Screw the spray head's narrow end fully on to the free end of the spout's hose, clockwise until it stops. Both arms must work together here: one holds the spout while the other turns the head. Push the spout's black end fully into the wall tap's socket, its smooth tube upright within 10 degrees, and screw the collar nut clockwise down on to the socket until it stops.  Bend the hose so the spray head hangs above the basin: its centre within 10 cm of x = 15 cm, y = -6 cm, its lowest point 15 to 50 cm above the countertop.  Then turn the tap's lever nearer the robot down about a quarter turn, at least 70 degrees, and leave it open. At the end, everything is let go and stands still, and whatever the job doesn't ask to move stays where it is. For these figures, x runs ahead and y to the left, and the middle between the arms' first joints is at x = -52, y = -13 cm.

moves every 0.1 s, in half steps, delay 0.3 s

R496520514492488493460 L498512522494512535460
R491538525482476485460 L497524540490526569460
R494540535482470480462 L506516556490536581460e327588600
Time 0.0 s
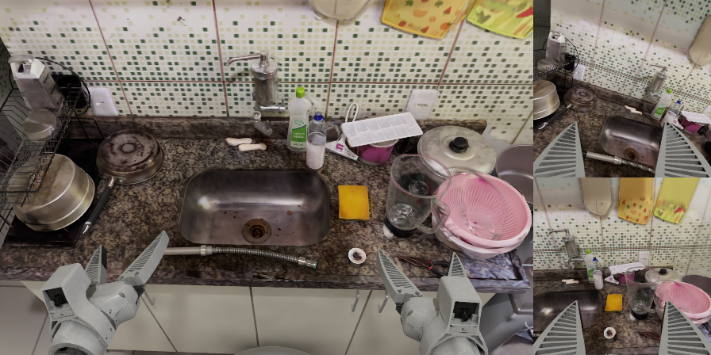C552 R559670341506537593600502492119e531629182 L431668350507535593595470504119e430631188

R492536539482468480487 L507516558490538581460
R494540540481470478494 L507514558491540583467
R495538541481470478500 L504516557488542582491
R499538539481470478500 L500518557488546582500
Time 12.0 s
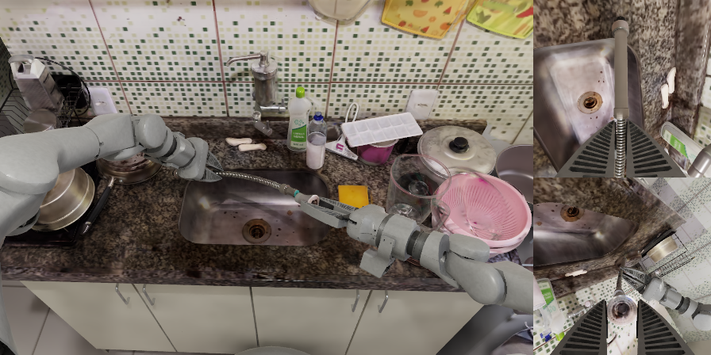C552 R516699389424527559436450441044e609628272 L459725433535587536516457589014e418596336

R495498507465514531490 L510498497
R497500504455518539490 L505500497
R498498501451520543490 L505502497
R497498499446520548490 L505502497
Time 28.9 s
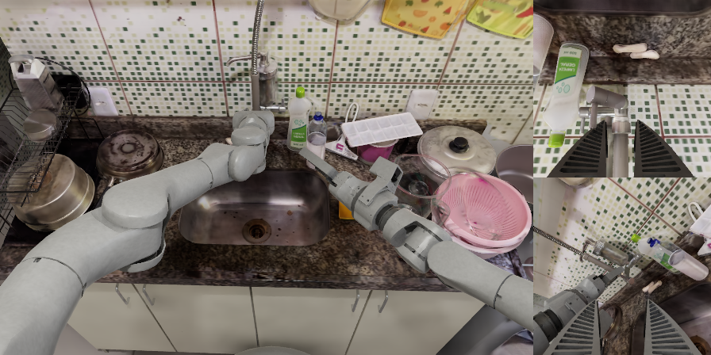C552 R519689415448524582553584509068e601641272 L485702470502549587400501502038e450612332

L503498501500500500495
L501498502500500500495
L501500502500500500495
L503500501500500500495
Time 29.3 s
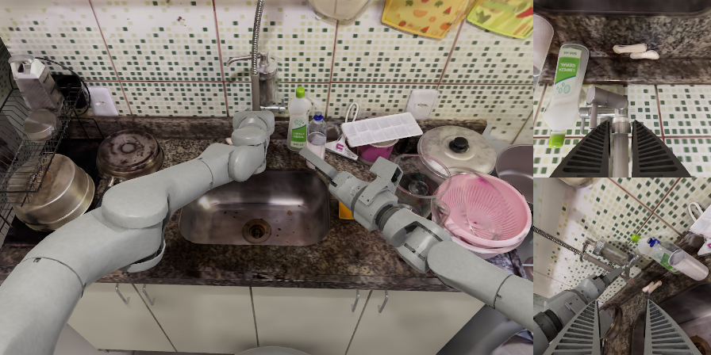C552 R519689415448524582553584509068e601641272 L485702470502549587400501501032e450612332

L502498499500500500495
L502498499500500500495
L501500502500504500509
L501500502500506500500
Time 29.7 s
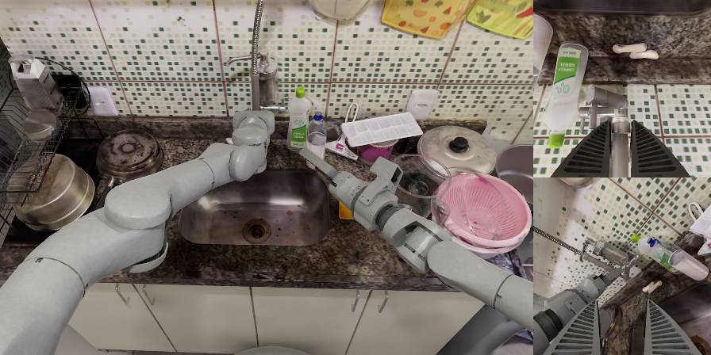C552 R519689415448524582553584509068e601641272 L485702471501549587400500501030e450612332

L502498499500512500500
L502498499500514500500
L501498502500518500500
L503500501501520502500
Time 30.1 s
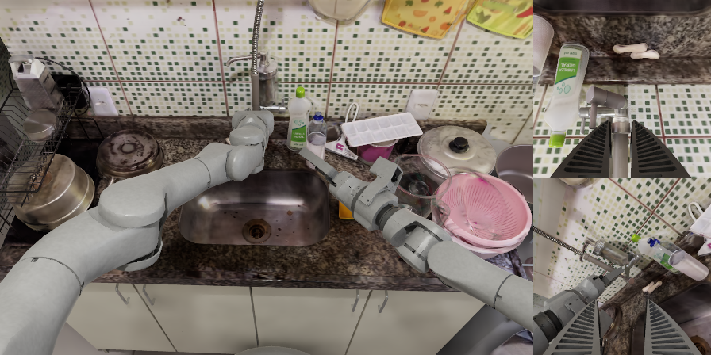C552 R519689415448524582553584509068e601641272 L485702470505549587400500505030e447612333

L503498501501522502500
L502498499500524500500
L502498499500524500500
L502498499500524500500
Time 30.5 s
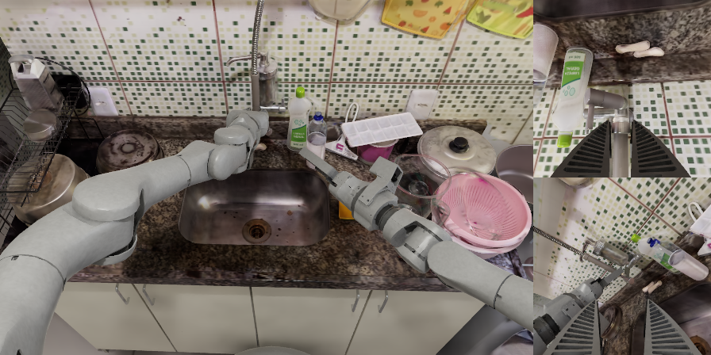C552 R519689415448524582553584509068e601641272 L486702471514549586401500516030e439611335

L502498499500522500500
L502498499500522500500
L503498501501518502500
L503498501501516502500
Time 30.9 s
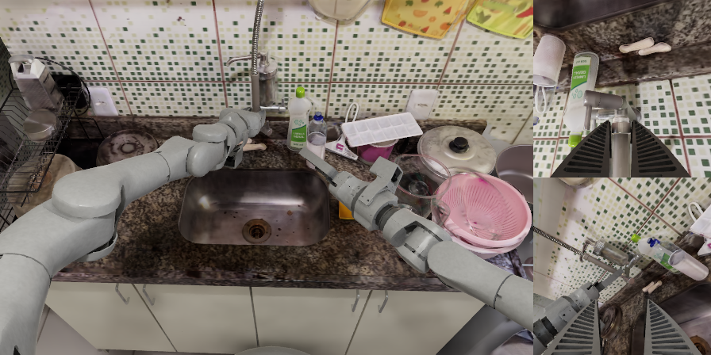C552 R519689415448524582553584509068e601641272 L486702470528549583405501531030e434610335

L503498501500512500500
L502498499500510500500
hold
hold
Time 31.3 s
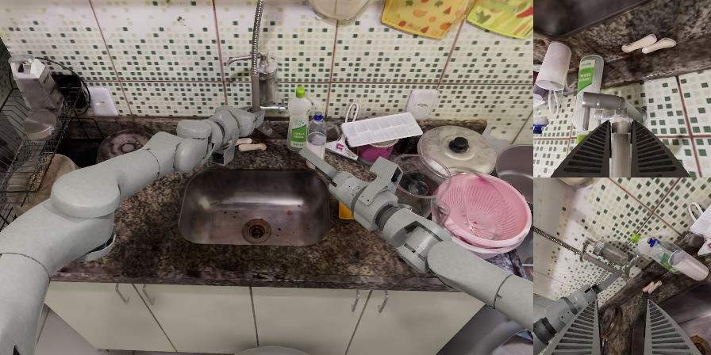C552 R519689415448524582553584509068e601641272 L486702470537549579409501542030e434610335

L503500501501500502516
L503500501501500502516
L498500501500500500510
L496500500
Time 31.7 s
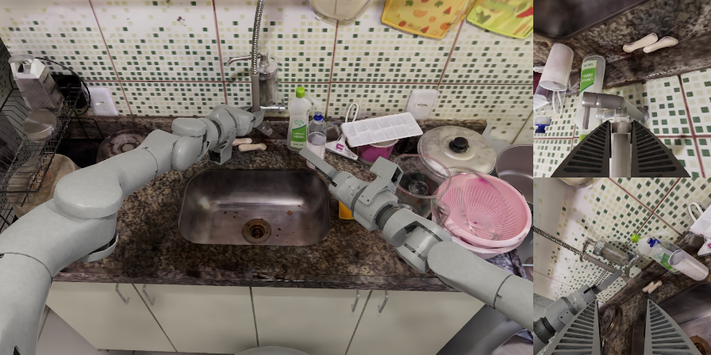C552 R519689415448524582553584509068e601641272 L486702470540549578411501545033e435610335

hold
hold
hold
L499498503500496500500
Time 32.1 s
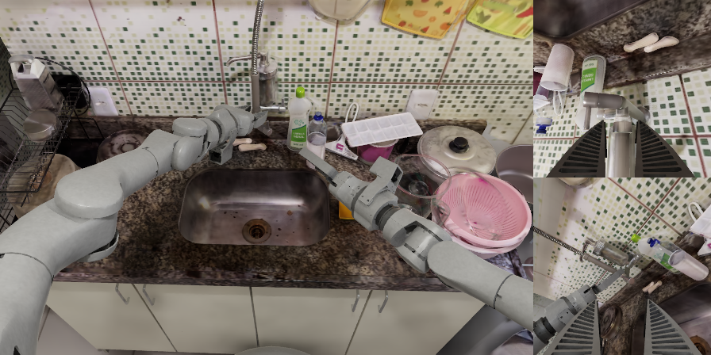C552 R519689415448524582553584509068e601641272 L486702470540549578411501545045e435610335

L499498503498494501500
L503496501496488502500
L498496501494482501500
L504496498494480501500
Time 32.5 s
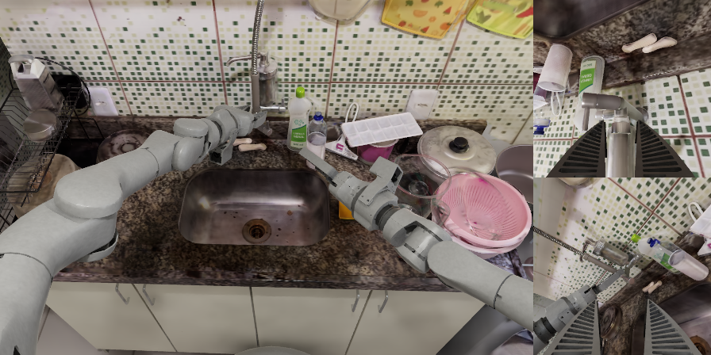C552 R519689415448524582553584509068e601641272 L486702470538549578410500544045e434610335

L503496501496478500500
L508498498497476499500
L507500496497474499500
L510506492499476498500
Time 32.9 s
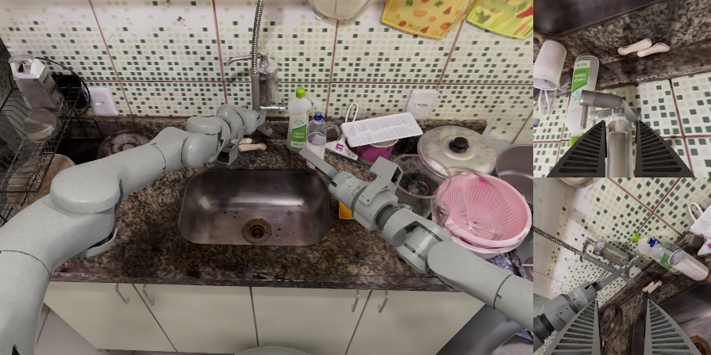C552 R519689415448524582553584509068e601641272 L485701471527552581405500532045e434608336

L508506493504476498500
L506508494505478497500
L508508493504482498500
L504508495504486498500
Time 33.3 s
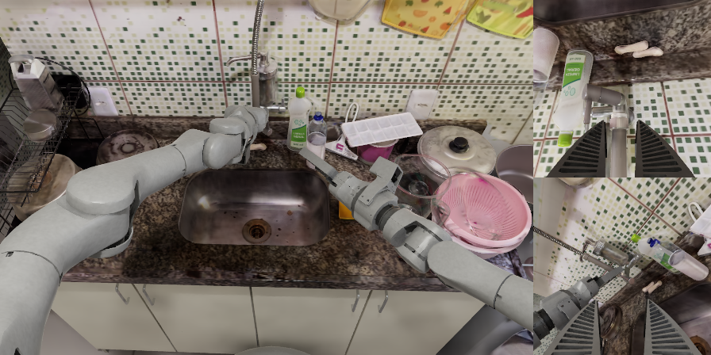C552 R519689415448524582553584509068e601641272 L485701471513552585401499515045e440609335

L504506495504488498500
L504506495501494497500
L504504495
L501502497499498498495
